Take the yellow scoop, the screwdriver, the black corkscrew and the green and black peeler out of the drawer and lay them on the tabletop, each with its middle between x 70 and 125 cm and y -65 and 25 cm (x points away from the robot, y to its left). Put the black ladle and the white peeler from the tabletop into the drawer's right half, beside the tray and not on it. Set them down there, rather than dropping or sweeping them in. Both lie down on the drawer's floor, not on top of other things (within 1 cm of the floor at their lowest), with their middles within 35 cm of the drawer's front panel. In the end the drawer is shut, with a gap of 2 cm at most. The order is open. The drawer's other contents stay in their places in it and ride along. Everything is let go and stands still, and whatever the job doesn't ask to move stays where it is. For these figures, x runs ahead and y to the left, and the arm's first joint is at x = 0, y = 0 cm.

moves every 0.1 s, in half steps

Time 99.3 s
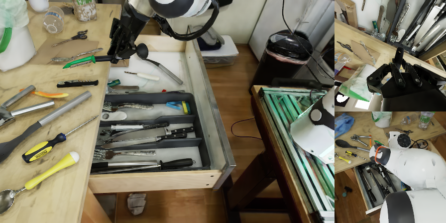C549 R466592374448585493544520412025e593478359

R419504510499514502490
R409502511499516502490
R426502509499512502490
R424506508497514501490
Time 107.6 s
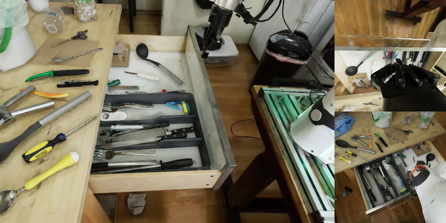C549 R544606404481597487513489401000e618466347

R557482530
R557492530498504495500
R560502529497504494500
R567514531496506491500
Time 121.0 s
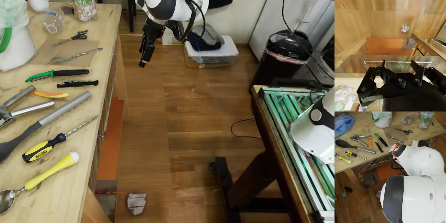C549 R486616405464593497509500400083e585484362

R546510503
R533506498
R520502497
R509500496
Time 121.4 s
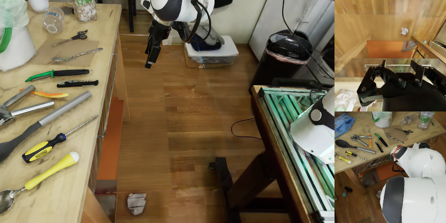C549 R491617405466594497508500400083e587482361

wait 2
R495502502
R495502502
R495502502
R495502502
R495502502
R495502502
R495502502
R495502502
R495502504
R495502504
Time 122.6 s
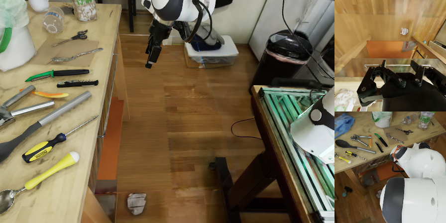C549 R491616405466594497508500400083e587482361

R496504503
R497504501
R497506501
R497504501
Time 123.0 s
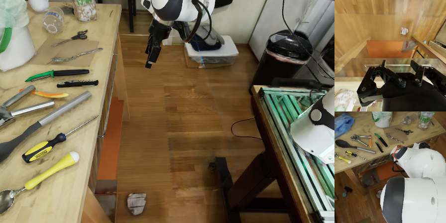C549 R491617405466594497508500400083e587482361

hold
hold
hold
hold
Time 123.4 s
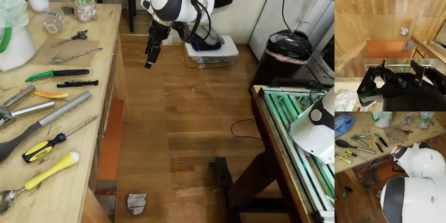C549 R490617405466594497508500400083e587483362

done
